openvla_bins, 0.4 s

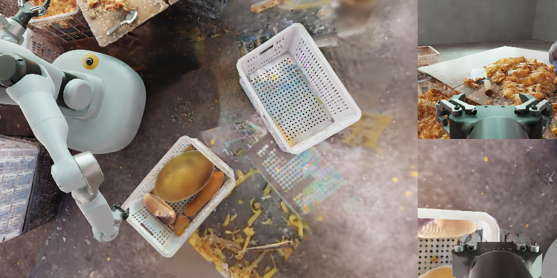R -431 346 1229, -8 -1 100, -79 -61 -7, 35. L -801 -692 1145, 42 -87 25, 91 40 -15, 102. Camera 1438, -14 -3 -99

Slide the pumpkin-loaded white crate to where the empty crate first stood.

139 137 125 124 133 126 76 128 128 128 128 128 128 255
